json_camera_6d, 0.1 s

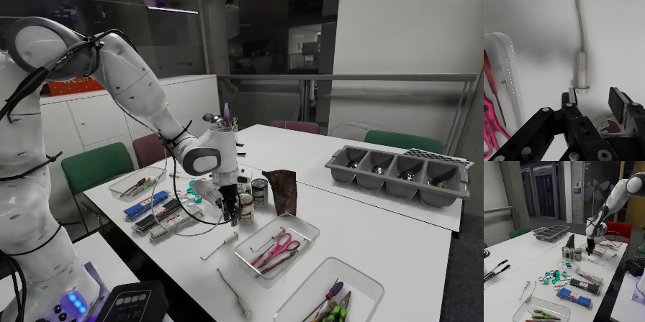R -41 213 846, 7 91 41, -63 -28 72, 40. Camera 627, -7 -91 -41
{"arm": {"position": [-0.041, 0.213, 0.846], "rotation": [-0.772, 0.307, -0.557, -0.632, -0.279, 0.723], "gripper": 0.040}}

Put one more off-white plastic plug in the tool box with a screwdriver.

{"arm": {"position": [-0.043, 0.225, 0.848], "rotation": [-0.772, 0.309, -0.556, -0.632, -0.278, 0.723], "gripper": 0.040}}
